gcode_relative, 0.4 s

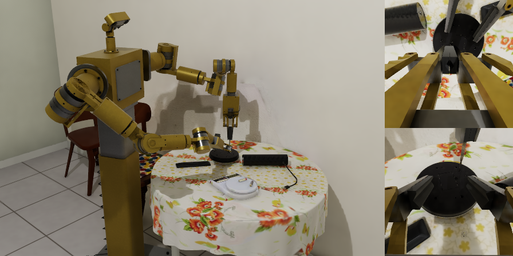R 446 207 66, 7 83 -55, 100 -8 1, 60. L 470 247 129, 0 0 -100, -98 -21 0, 0. Camera 929 -1620 875, -32 88 -34, 94 34 0

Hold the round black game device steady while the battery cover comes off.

T1 G91 G1 X0.1 Y2.3 Z-4.1 A0.0 B-0.2 C0.1 S62.0
T2 G91 G1 X1.2 Y-0.8 Z-0.2 A-0.1 B0.0 C4.2 S0.0
